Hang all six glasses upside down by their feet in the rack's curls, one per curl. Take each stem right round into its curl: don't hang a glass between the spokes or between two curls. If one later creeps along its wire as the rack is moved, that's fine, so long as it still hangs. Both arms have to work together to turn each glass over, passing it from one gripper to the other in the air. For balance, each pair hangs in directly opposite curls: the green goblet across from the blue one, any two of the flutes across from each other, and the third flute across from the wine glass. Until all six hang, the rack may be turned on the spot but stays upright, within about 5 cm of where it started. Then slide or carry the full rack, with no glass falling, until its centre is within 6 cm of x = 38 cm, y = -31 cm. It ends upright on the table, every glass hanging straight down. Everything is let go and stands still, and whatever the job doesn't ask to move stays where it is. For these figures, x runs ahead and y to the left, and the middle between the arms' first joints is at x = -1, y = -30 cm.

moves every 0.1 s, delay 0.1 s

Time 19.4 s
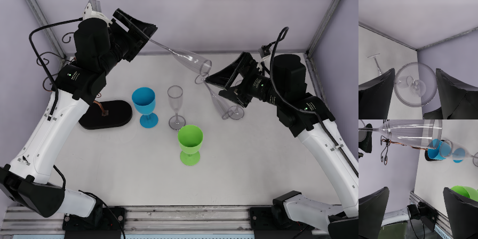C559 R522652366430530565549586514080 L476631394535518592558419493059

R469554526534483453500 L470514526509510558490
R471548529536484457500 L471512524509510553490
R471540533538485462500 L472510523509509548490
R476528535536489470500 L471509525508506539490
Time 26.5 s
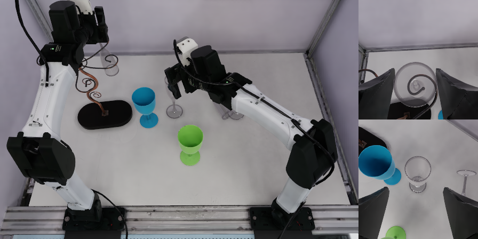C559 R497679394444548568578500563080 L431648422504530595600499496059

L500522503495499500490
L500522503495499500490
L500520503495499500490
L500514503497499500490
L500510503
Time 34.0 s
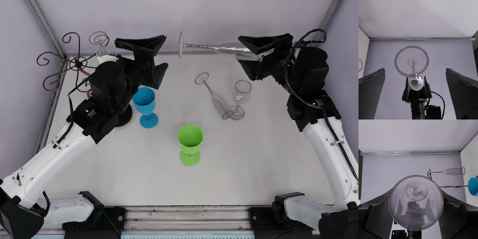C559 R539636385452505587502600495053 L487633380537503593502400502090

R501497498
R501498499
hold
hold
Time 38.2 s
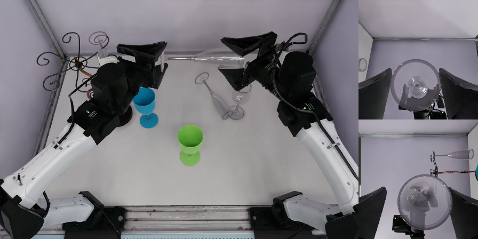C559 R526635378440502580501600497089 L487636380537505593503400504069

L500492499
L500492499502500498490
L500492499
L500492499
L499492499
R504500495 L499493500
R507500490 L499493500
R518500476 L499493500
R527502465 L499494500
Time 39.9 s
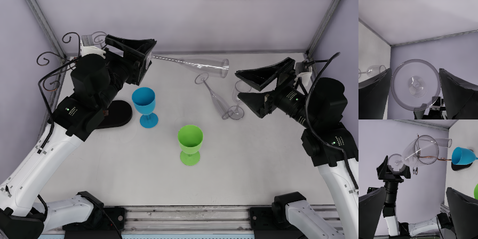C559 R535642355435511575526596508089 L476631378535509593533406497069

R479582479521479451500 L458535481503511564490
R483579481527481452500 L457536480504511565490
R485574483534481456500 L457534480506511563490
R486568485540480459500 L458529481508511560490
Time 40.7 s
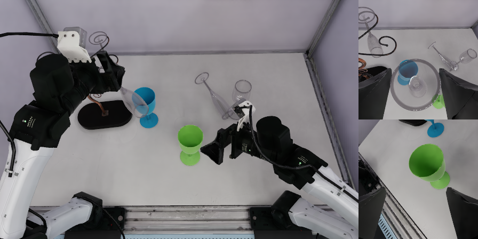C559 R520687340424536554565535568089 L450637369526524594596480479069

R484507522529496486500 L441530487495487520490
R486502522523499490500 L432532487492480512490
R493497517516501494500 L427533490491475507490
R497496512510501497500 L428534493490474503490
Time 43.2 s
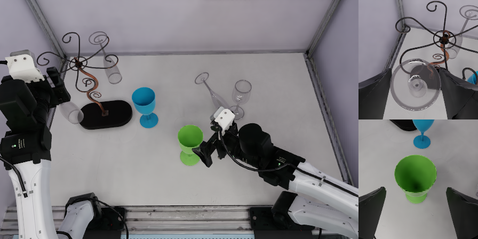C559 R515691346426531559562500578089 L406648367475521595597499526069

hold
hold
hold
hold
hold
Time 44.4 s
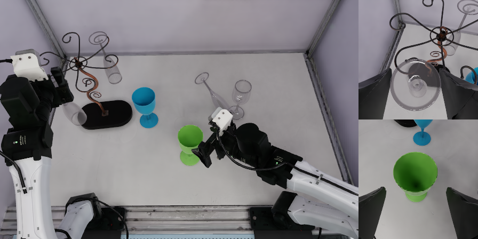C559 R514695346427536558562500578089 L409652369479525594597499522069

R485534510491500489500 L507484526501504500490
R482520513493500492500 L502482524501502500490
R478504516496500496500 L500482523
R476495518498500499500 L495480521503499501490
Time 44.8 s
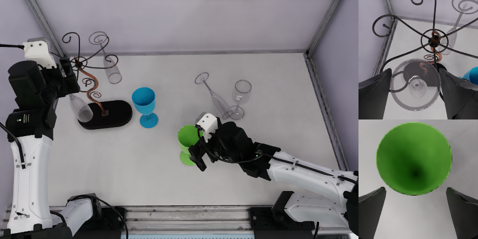C559 R512711348435555552562500578089 L411654378483532593598499518069

R478495517499500499500 L491483520502498501490
R482496513499500500500 L484483517502496501490
R484493512500500500500 L479482514503494501490
R488490509 L474484506503492501490
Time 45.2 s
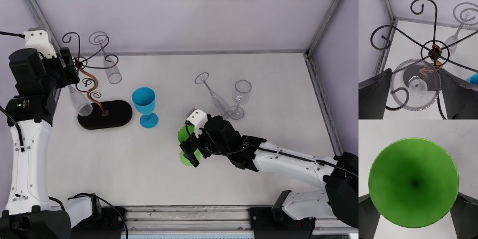C559 R507714352437560550562500578089 L409653385483535592598499519069

R490487507 L472485500504491501490
R492487506502500503500 L473485494504491501490
R493487506502500503500 L474485490505491501490
R493487506502500503500 L478485486505492501490
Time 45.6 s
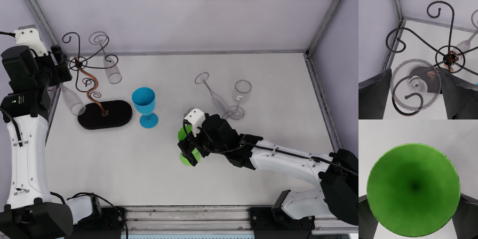C559 R506714352438560550562500578089 L402653385476535590597499526069

R493487505502500503500 L482485482505493501490
R493489504 L488487479506495502490
R495493503 L493492478505496501490
R498498501 L499497480504498501490
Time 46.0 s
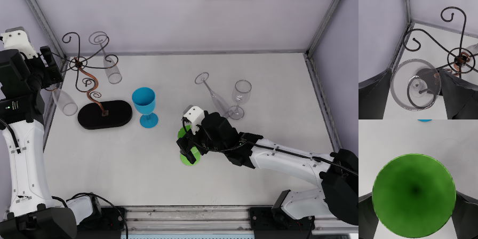C559 R505711354436558551562500578089 L397650380470532590595499532069

L502497483503499501490
L506497487503501501490
L509498490503502501490
L512499495502503501490
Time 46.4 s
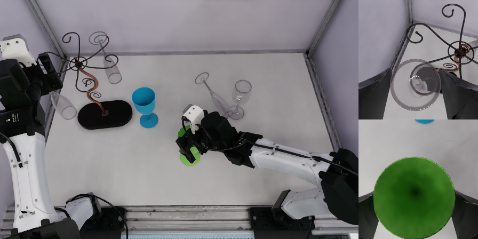C559 R504711354436558551562500578089 L398650375469529591595499532069

L514499499501505501490
L513498505501505500490
L510498508500504500490
L508502510499503500490
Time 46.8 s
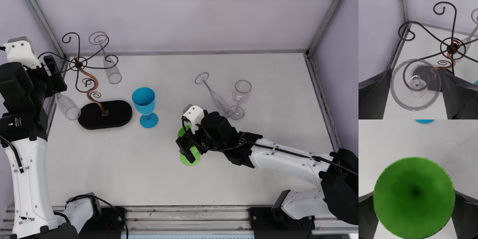C559 R504711354436558551562500578089 L402650375473528592596499528069

L505505511498502500490
L501508508497501499490
L497510505497499499490
L497511504
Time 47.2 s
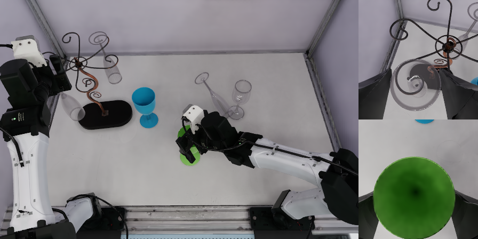C559 R504711354436558551562500578089 L404653377476531592597499525069

L498513503497499499490
L498510502
L498505502
L498502501
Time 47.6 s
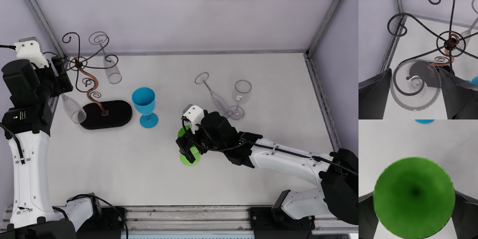C559 R504711354436558551562500578089 L404656378477534591597499525069

L498502501
L498501501
L498502501
L498502501
L498501501
L498500501
L498499501
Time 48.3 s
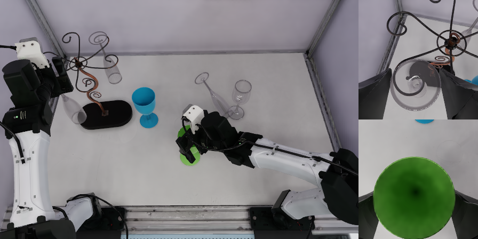C559 R504711354436558551562500578089 L404656378477535591597499525069

L498498500
L499498500
L499498500
L499498500
L499498500
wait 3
R500500500500500500479 L500499500501500500514
R500500500499500500479 L500499500500500500511
R500500500500500500484 L500499500500500500509
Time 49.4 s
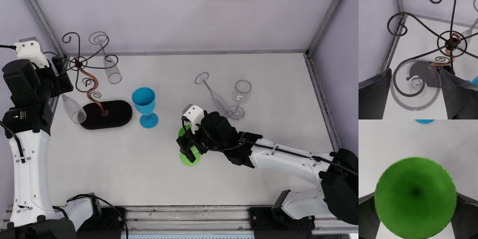C559 R504711354436558551562500578083 L404656378476534591597499525075

R500500500500500500487 L500502499
R500500500500500500487 L500502499
R500500500500500500487 L500502499
L500502499
L501502499
L501497498
L501491496
R500494500 L504477494
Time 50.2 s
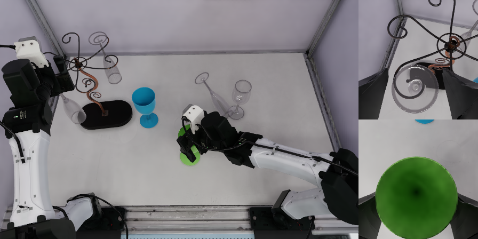C559 R504711354436558551562500578082 L404656378476534591597499525080

R500488500 L507464493500501498500
R503472503497502502490 L519461493502502493500
R507456506494505504490 L531469494502503487500
R517436518487512513490 L553480496501505476511
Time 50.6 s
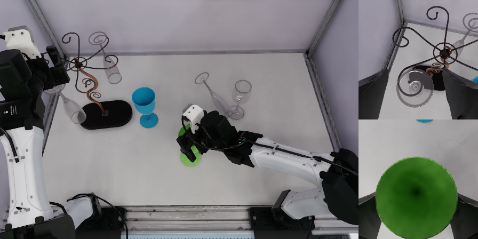C559 R504709354437559550563501578082 L405645377477531592597496525080

R528427526480519520490 L568484499501506467511
R538431531473523528490 L580485500502506458508
R540439529468525533490 L586485500503506452500
R539446526467524539490 L588486500503505446500
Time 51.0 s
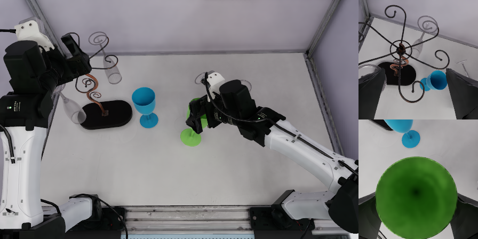C559 R513686367437552558576525560082 L427639378496532595594468515090

R535445525469523543490 L588486502503504443500
R533440526474523547490 L586489505503504441500
R530435528478523549490 L585491507502504440500
R526431529484523551490 L578488507503503442500
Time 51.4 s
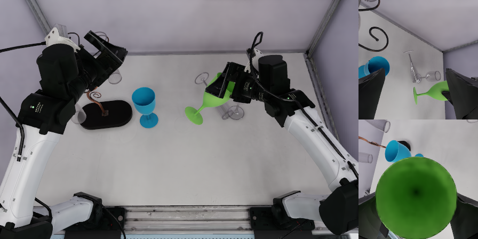C559 R528672379438543566571567523082 L456639377521528594567427507090

R524424531490524553490 L572481507504502444500
R512423521495523550490 L558478507505501451500
R504423512499522547490 L548478508504500458500
R492431498503519539490 L532480507504499468500
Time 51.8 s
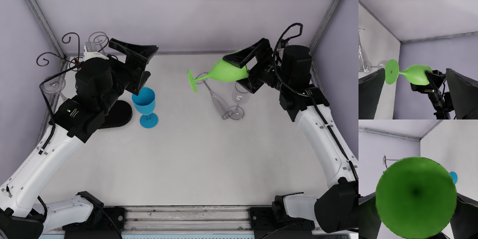C559 R535658387442527577541591498082 L478639378535517592531405506090

R486439489504518532490 L521482505504499476500
R488457488504514523490 L510486503503498485500
R494472493502512516490 L505491501502499491500
R503487502501510509490 L504496500501499495500
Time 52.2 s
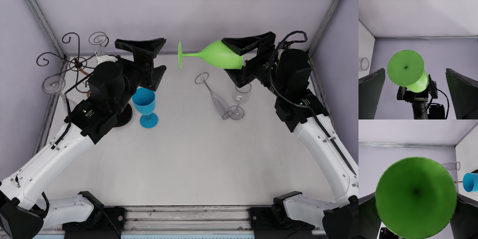C559 R529639383448506585507600497082 L486635380537505593505400503090

R505496505500508505490 L504500500
R505499504500505503490 L504502500
R503499503501504502490 L505503500
R502499502 L504504500
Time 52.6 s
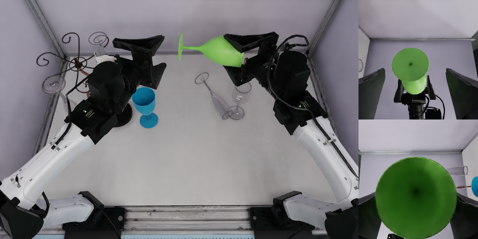C559 R529637384453504588502600496082 L486633380536503593502400502090

R501498501 L503504500
R501498500 L501503500
R500497499
R500498499
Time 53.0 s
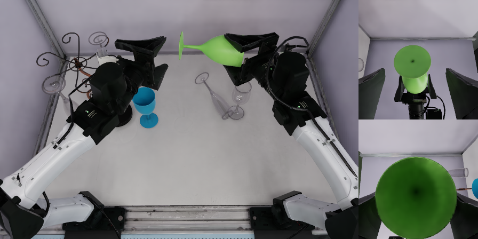C559 R530637385455504589501600496082 L487634380537503593502400503090

R500498499
hold
hold
hold
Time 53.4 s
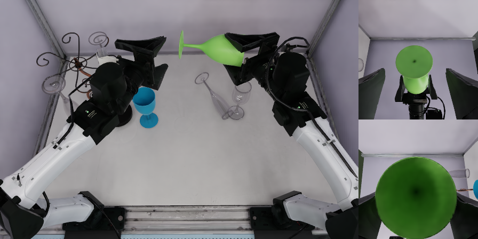C559 R530636385455502589500600498082 L487634380537503593502400503090

hold
R495501497500498499490 L500501500
R491501494500496499490 L500503500
R482501489500493500490 L500502500
R475500484499491500490
R472501482499490500490
R473501482500490499490 L500498499
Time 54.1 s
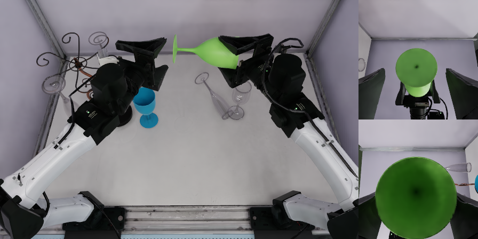C559 R524636381450502586501600498082 L487635380537504593502400503090

R481501487499493499490 L500498499
R486501491499495499490
R493501495499497500490
R496501498
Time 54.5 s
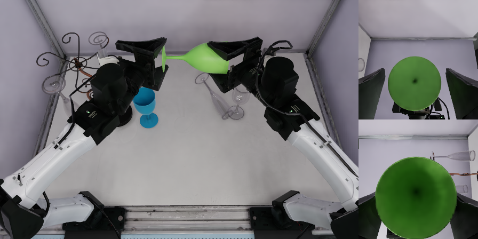C559 R518636377443502582501600498082 L487635380537504593502400503090

hold
hold
L499500499500500500474
L499501500500500501474
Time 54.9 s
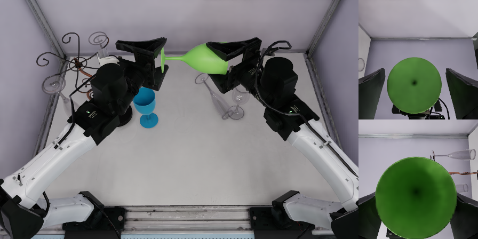C559 R518636377443502582501600498082 L487635380537503593502400503086

L499501500500500500481
L499500500500500500490
R499501499500499499514 L500500499500500500490
R499501499500499499510 L500500499500500500490
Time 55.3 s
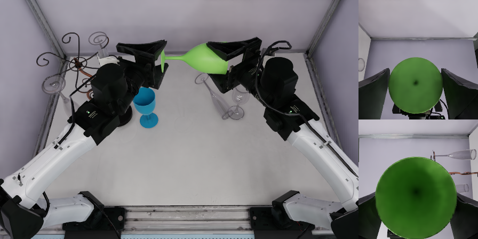C559 R518636377443502582500600498082 L487635380537504593502400503075

R499501500500499499508
hold
hold
hold
hold
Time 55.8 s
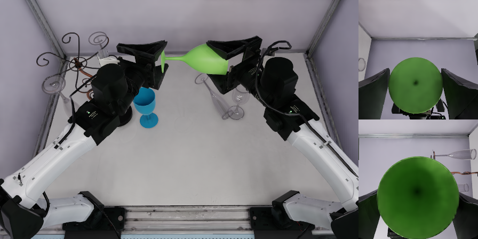C559 R517636377443502582500600498089 L487636380537504593502400503075

hold
R504501496
R507501491
R517501476
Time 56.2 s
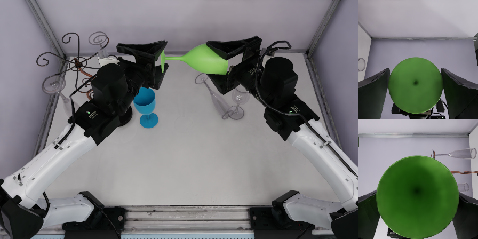C559 R517636376442502582500600497089 L487636380537504593502400503075

R527501463
R535504453 L497500499500501503490
R537507452 L495501498500501507490
R528516462497499495500 L487504496500503516490
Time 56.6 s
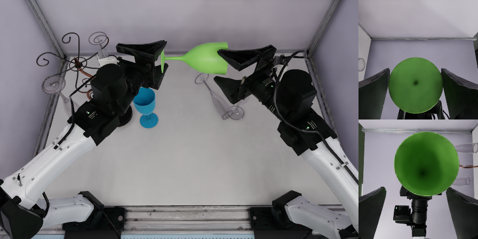C559 R525632364442498581498600501089 L487636380537504593502400503075

R517526472495498492500 L481505493501504525490
R498538488494494484500 L470505490503506536490
R484548501494491478500 L464503486505509545490
R465559515497486467500 L461506482506511552490
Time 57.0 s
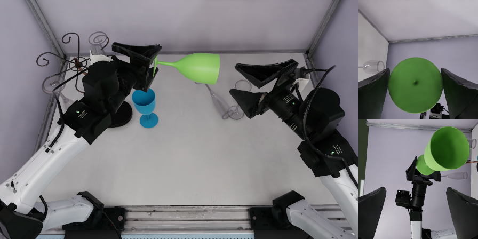C559 R532631354441497581500600505089 L482638379536511593519402504075

R450564523502481460500 L460512480506513558490
R439566529509477455500 L460520479507514561490
R437563530516474453500 L459523479508514562490
R438559530523473453500 L459523480509514560490
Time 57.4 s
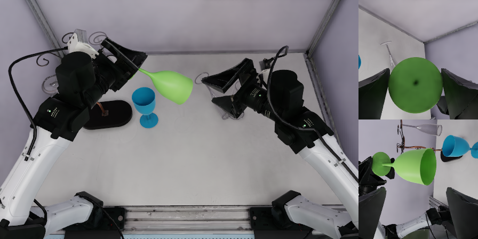C559 R518650360432522570533594503089 L468638375534521592562422495075

R440553529529472455500 L460517481511514557490
R441550531535472457500 L462511483511512550490
R442552534537472458500 L463507485511510544490
R447549537539476462500 L459505486508504535490
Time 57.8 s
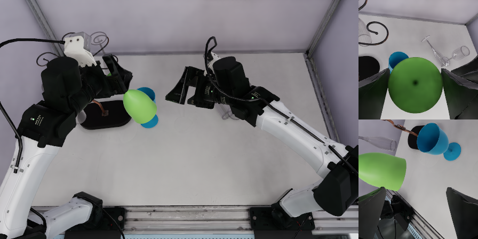C559 R494674370427546551567564538089 L454644369528531591593469482075

R451542540540478467500 L455507487506498528490
R461530537537484473500 L442512485501487518490
R467518536535488478500 L432516483497479511490
R478505531529494485500 L420516480495470506490
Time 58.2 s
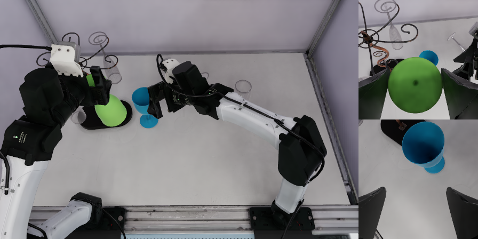C559 R480691377431555546568529567089 L442643364518528594598493483075

R485497526523497490500 L415516479495466503490
R494492520516500495500 L419516481494467501490
R497489516511502498500 L424517485494470500490
R498490511507502500500 L433515499494476499490
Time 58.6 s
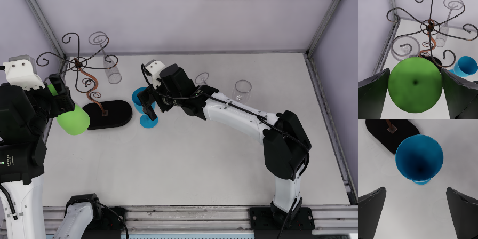C559 R475695383434555552564505576089 L411644355476527593596495526075

R498491509506503500500 L440513511495481498490
R498493507505502501500 L446509532496488498490
R498493507504502501500 L448505547497492499490
R497494505503502501500 L457497560500498500490
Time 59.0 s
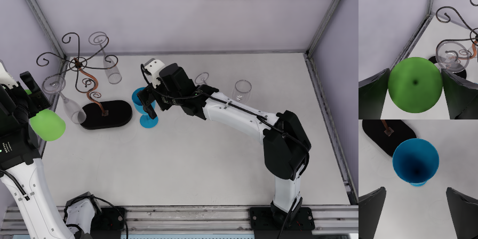C559 R475694385435553554565501576089 L391649356454534582587496550075

R498496504 L466486566504502502490
R499498502 L474477576507505504490
L480474584508508504490
L485473587509509504490
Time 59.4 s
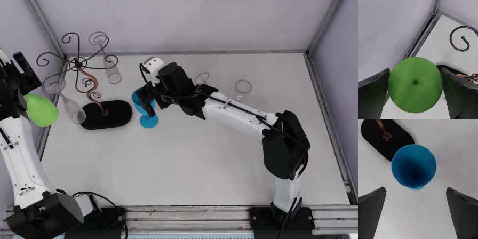C559 R474692386436551557566500575089 L379654376454541579586496551075

L487478585508509504490
L494485570506508503490
L500487560506508503490
L510490549506509503490
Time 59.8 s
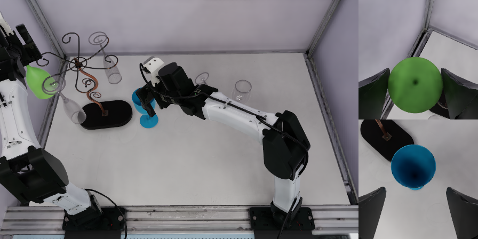C559 R474692386436551557566500575089 L375652401459538583589496545075

L515492544507509503490
L515493534506508503490
L512491527506507503490
L505488518506505503490
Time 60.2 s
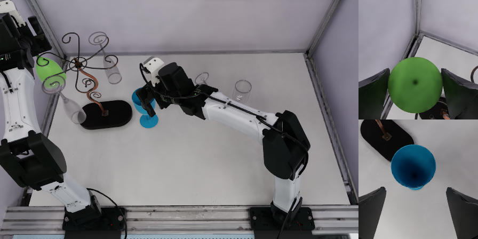C559 R474692386436551557566500575089 L379655412465537586592496539075

L502485512506503503490
L500485509505503503490
L500488508504503502490
L499489507504502502490
